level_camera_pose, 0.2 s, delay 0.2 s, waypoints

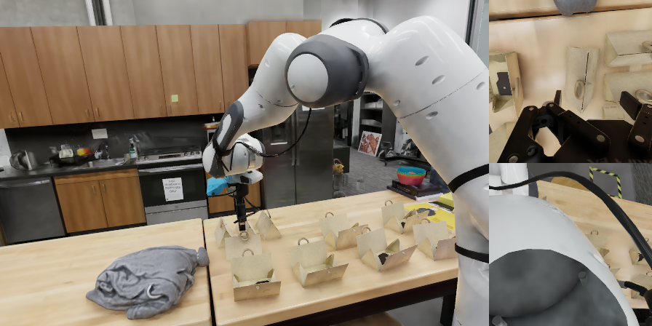R -43 428 815, 1 100 0, -12 0 99, 89. Camera 539, -2 25 97, 100 7 0
R489607454501600500488500599089

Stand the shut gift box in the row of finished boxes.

R491606453500600499490501600089
